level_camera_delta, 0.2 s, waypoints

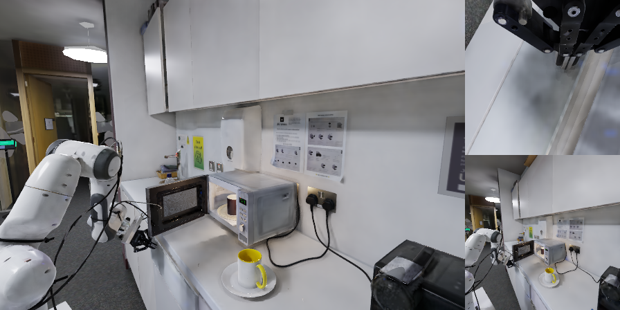R -409 628 1097, 73 63 28, 29 -65 70, 0. Camera 548, 0 14 99, 100 1 0

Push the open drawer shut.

R507506522500496502499
